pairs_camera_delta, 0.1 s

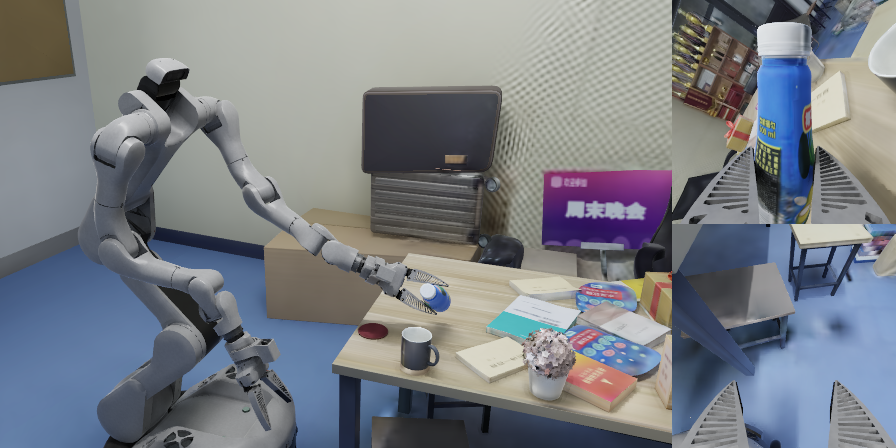R -158 514 1613, 46 88 12, -34 30 -89, 119. L 298 217 1726, 92 40 -7, -40 91 -10, 78. Base. Camera 930, 0 -94 -34

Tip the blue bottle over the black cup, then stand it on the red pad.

R: grip=-1 | L: position x=-3 y=+13 z=-31 rotation rx=+10.5 ry=+6.5 rz=+2.8 grip=-40 | base forward=+0 left=+0 turn_left=+0.0
